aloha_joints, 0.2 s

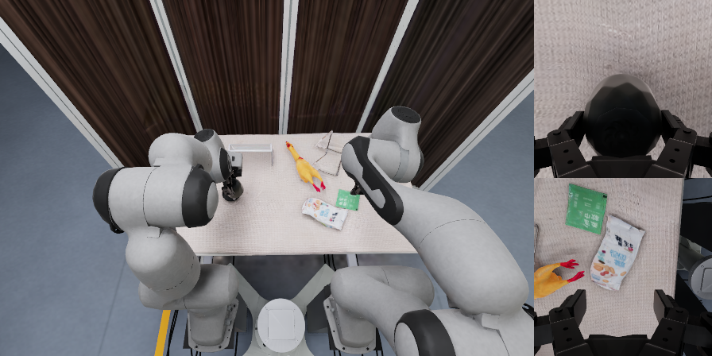R joints 1 -39 -3 -153 6 115 42, 340 -239 306, 1 12 -99, -100 2 -1, 62. L joints 2 4 -6 -148 -18 151 57, 444 201 104, 0 -17 -99, -100 -1 1, 66. Camera -126 37 1099, 52 2 -85, 1 -100 -1
[0.033, 0.065, -0.107, -2.575, -0.321, 2.627, 0.990, 0.78, 0.012, -0.679, -0.054, -2.676, 0.097, 2.004, 0.738, 0.73]

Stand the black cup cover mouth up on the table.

[0.063, 0.035, -0.124, -2.574, -0.608, 2.540, 1.241, 0.30, 0.071, -0.618, -0.140, -2.678, 0.238, 2.047, 0.646, 0.37]
